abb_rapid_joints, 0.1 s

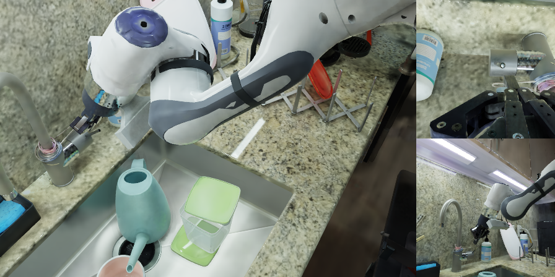R joints -27 49 36 -86 -55 153 36, 831 22 299, 54 -2 -84, 3 100 0, 0. Camera 359 401 871, 30 -59 -74, -89 -45 0
MoveAbsJ [-27.5,48.6,35.7,-85.9,-55.3,152.7,36.2], vmax, fine, tool0;
g_MoveTo 0.4;

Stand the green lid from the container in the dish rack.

MoveAbsJ [-29.4,43.9,36.1,-91.9,-55.1,153.7,38.6], vmax, fine, tool0;
g_MoveTo 0.0;
